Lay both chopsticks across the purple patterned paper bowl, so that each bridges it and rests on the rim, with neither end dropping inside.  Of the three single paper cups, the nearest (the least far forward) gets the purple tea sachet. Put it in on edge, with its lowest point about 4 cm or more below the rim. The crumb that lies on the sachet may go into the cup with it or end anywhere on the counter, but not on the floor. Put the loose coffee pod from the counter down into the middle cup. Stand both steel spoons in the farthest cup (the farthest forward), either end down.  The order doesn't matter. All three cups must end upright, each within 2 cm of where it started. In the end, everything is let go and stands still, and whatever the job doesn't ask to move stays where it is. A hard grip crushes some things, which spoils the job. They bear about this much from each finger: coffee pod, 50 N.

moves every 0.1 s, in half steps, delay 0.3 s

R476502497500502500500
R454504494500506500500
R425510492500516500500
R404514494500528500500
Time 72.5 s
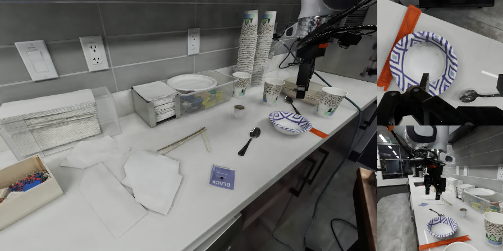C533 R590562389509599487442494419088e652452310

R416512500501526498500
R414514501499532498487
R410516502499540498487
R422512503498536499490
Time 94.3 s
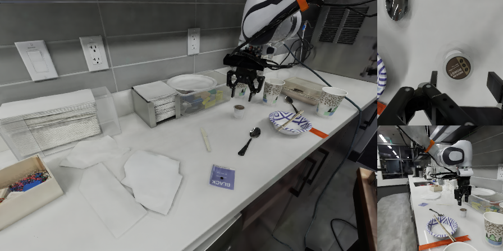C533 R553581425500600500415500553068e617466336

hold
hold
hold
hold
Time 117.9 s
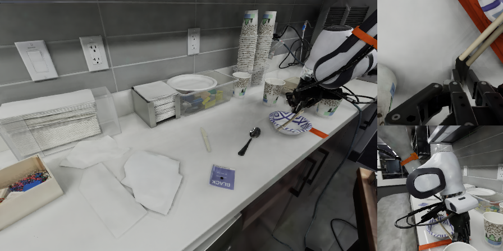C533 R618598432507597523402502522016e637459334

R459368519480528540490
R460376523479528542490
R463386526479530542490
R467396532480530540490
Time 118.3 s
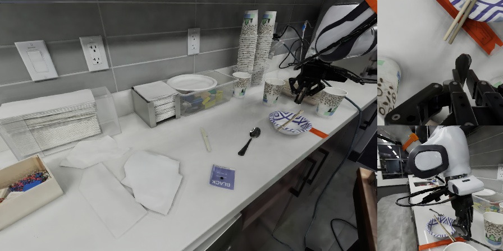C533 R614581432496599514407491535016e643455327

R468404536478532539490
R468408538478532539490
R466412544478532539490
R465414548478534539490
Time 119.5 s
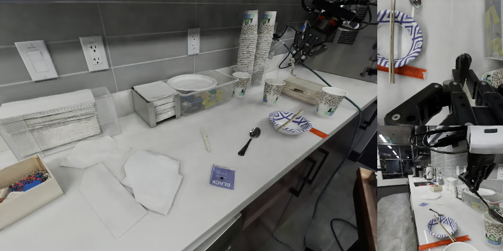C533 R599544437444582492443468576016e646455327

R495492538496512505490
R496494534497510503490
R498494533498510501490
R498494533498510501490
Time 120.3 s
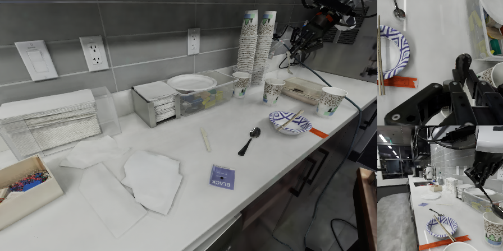C533 R597541443438578493451469581016e644457331

hold
R499498498
hold
hold
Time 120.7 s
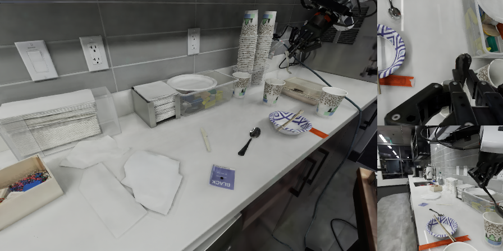C533 R597541444438578493452469582016e643457333

hold
hold
R499498496
R499498496
R499498496
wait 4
R501502496
R501504496
R501504496
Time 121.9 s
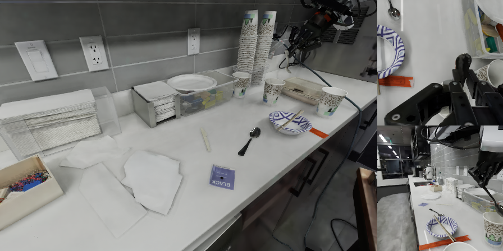C533 R597541444438578493452469582016e643457333

R501504496
hold
hold
hold
hold
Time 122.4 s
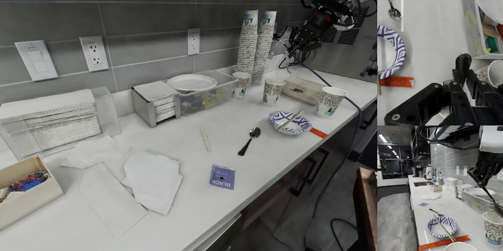C533 R597541444438578493452469582016e643457332

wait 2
R486488511498502501490
R473474521496504505490
R460462530490512514490
R454454536483518522490
R454458540477524528490
R458464544474526532490
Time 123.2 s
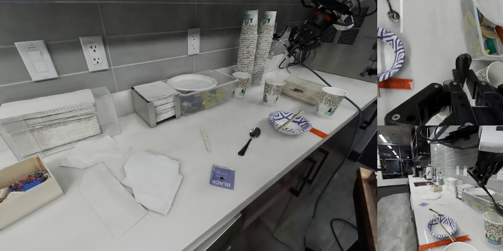C533 R594539444436576494454468583016e643457333

R463472547471526533490
R465474548471526533490
R466476550471528533490
R465476552471528535490
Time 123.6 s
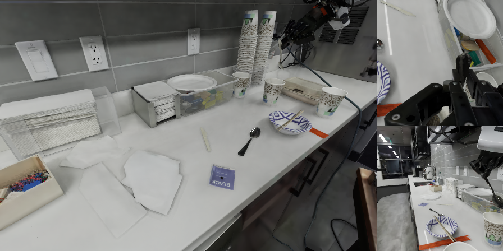C533 R587532448423564496471471591016e643458334

R465476552471526535490
R465476554471526535490
R467480555473524534490
R467482555474522532490
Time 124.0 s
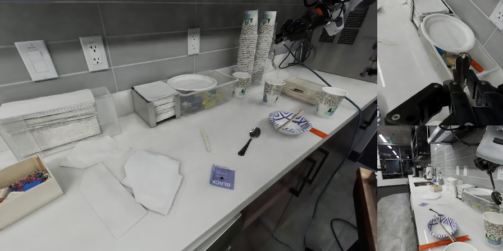C533 R582528453412548501490480597016e641460338

R467486553477520528490
R470488551478518525490
R461490566483514520490
R453492580487510515490
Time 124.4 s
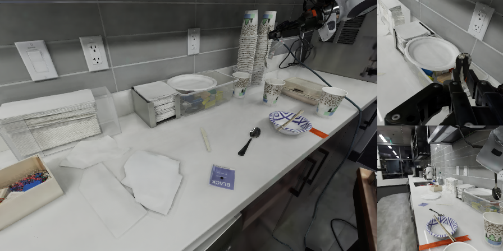C533 R577525459406533508505491599016e640461341

R443506591491506508490
R437522598493504502490
R434534599
R441556593
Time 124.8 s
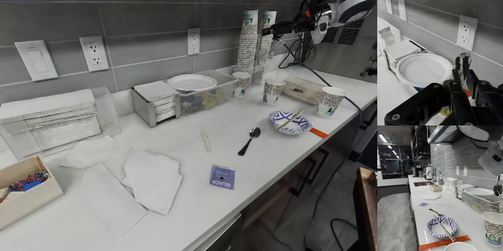C533 R572522466404525512512498599016e637464345

R446572582
R462582564498500493490
R473584548497500489490
R481580536498500485490
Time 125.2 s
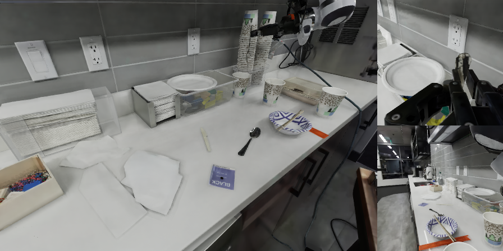C533 R563528475404525512513499599016e632470353

R483578528498500480490
R483580522499498477490
R482584518497498474490
R478588516498498472490
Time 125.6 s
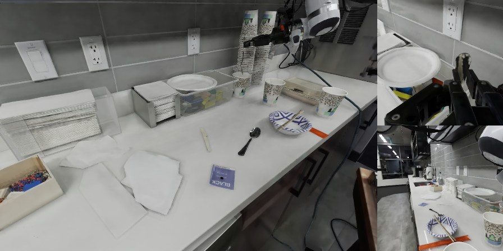C533 R561539479405530513514501599016e629476358

R476590516496498472490
R476586516496498472490
R478580516496498472490
R483560516496498478490
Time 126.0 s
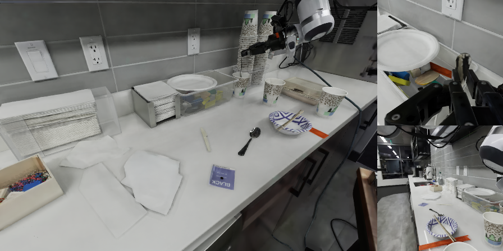C533 R559550480409540512513500599016e627478360

R485554516498498479490
R488548517498498480490
R489546515498498480490
R489542515497500482490
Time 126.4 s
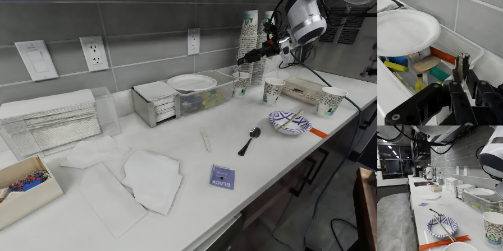C533 R557558480413548511513500599016e624481361

R487540515497500482490
R488538513497500482490
R488534513497498482490
R490534514499498483490
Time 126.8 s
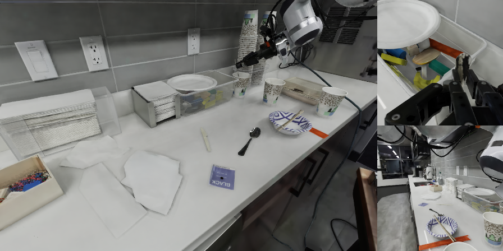C533 R556562480416553511513500599016e622482362

R490534514499498483490
R492532514498500485490
R492528512497500489490
R492524512498498491490
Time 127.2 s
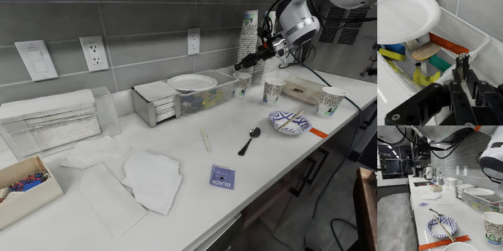C533 R555565480418557511513500599016e621483362

R494520513498498491490
R496518513498498491490
R495518511498498491518
R493514508500498494518
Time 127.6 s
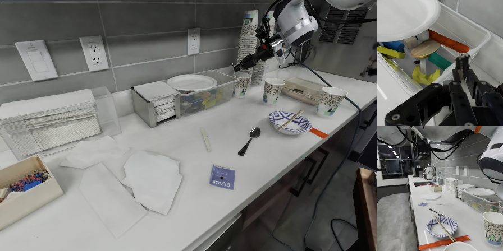C533 R555566480419558511513500599016e620484363

R494512505499498496518
R497506503499500498509
hold
hold
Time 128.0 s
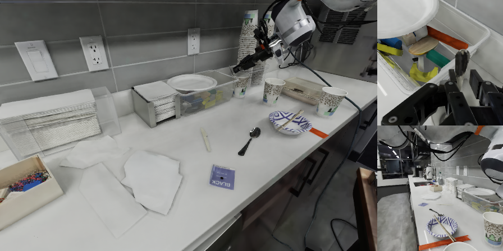C533 R554568482421561510513500599034e619486363

R503498497
R501498496
R501498496
R499498496
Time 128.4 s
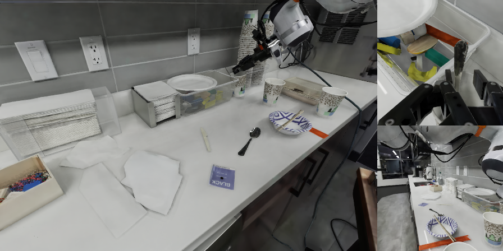C533 R554569482422562510513500599034e618487364

R499498496
R499498496
R499498496
R499498496
R499498496
R501498496
R501498496
R501498496
R501498496
R501498496
R501498496
R501498496
R501498496
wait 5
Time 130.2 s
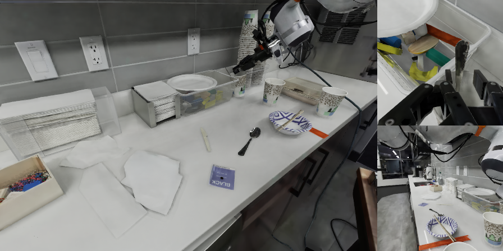C533 R554568482422561510513501599034e618486363

R519486499
R539470497
R538462470503496497500
R533460439504492493500
R521466425504490493500
R507476408507486490500
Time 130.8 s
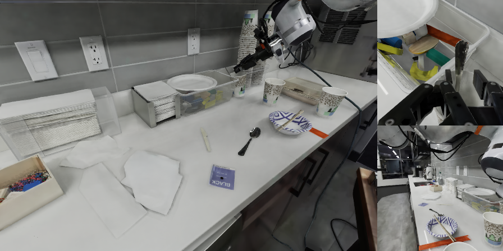C533 R557566481422561510513501599034e620483362

R499484401509484484500
R495492398512482481500
R498496424511486485500
R500498425513486483500
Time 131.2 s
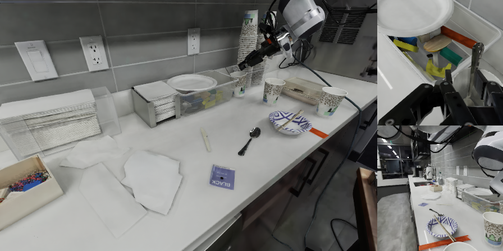C533 R558561470424564505507500600034e622476355

R502500423515482479500
R503502415516480476500
R502498438513486483500
R501500435516484482500
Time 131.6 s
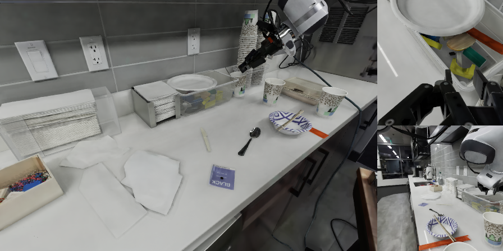C533 R556561457429570501497496600034e623469347

R502504432517480480500
R502506430515480477500
R498510424518476476500
R497514422518476474500
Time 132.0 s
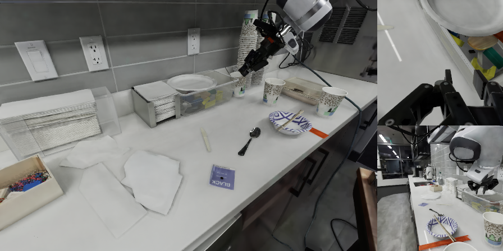C533 R555561444436577497487493599034e625464339

R499514433515480477500
R497518432515480477500
R498522430516480476500
R499520441513482477500
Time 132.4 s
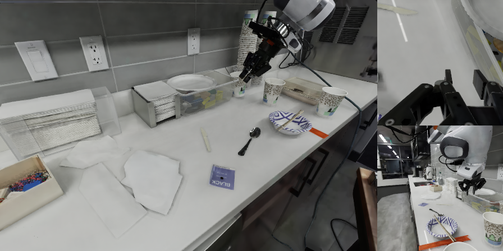C533 R553564431447585494471488595034e628460333

R496524438515482477500
R494528438516480476500
R495526446515482479500
R493526441515482479500
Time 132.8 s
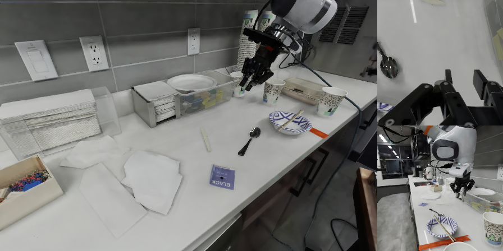C533 R552568419459591493457488589034e630458328

R491528439515480477500
R492526445515482479500
R489526440515482479500
R488526438515482479500
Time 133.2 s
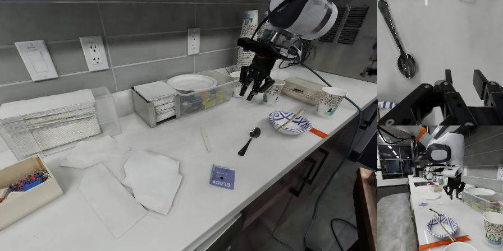C533 R551574408472596494444489582034e631457325

R489524440514482481500
R486524435514482481500
R485524433514482481500
R484522435513484483500
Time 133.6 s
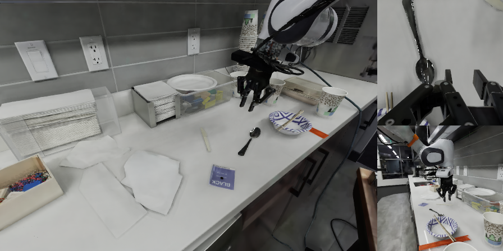C533 R550579396485599496433493574034e631456322

R482522434513486485500
R483520440512488489500
R483518451511490491500
R486512464509494492500
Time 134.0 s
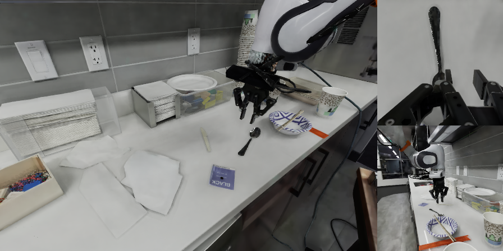C533 R548583383497600501424497565034e630456320

R487510475507496496500
R486510483505498497500
R487508488505500497500
R488508492
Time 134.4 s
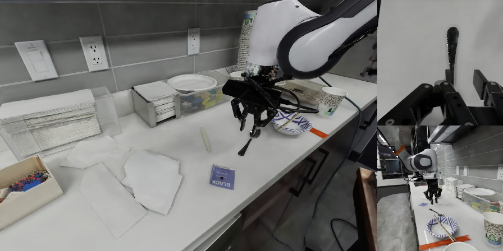C533 R547587374503600504420500560034e630456318

R487508494504500499500
R487508496
R486508498504500499500
R486508498
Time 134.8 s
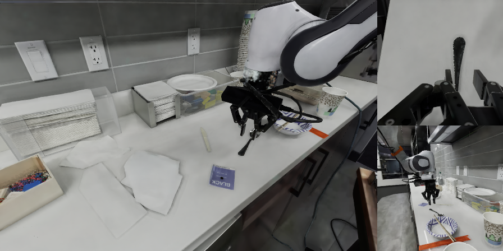C533 R547588370505600505419501558034e629456317

R487508502
R486506506
R486504512
R485502514
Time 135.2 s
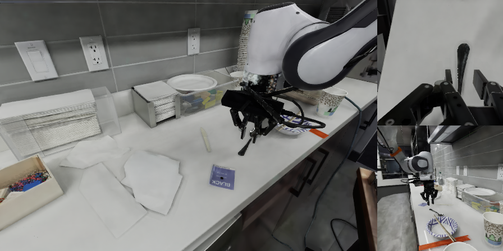C533 R547589367506600505418502557034e629456317

R485502514
R485502514
R488504513
R490504512
